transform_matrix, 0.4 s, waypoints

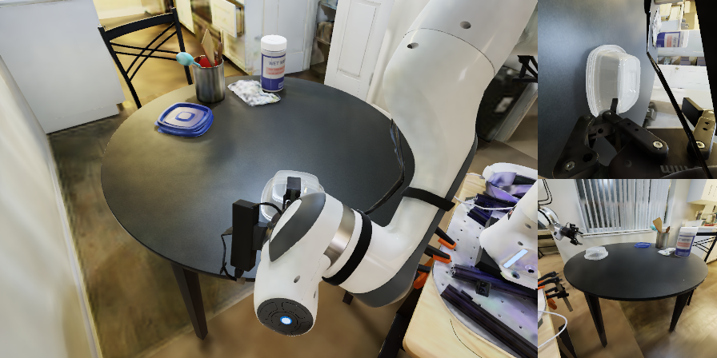R 465 285 138, 47 -79 -39, 19 -34 92, 87. Camera 242 696 641, 42 -60 -69, -80 -60 3
matrix: 0.861 0.194 0.470 0.465 0.509 -0.335 -0.793 0.285 0.003 0.922 -0.387 0.138; gripper: 0.087

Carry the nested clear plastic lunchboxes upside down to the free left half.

matrix: 0.869 0.197 0.454 0.457 0.495 -0.342 -0.799 0.278 -0.002 0.919 -0.394 0.138
